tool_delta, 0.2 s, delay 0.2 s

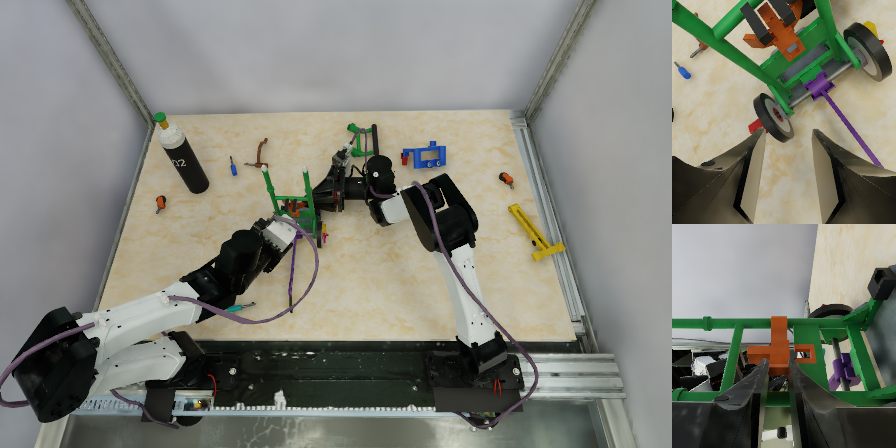R -102 842 547, -100 0 4, 0 100 -1, 15. L -178 835 438, 33 43 84, 76 40 -51, 39. Camera 946, -3 87 49, 100 4 0

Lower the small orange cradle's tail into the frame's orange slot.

R501508500500500501485
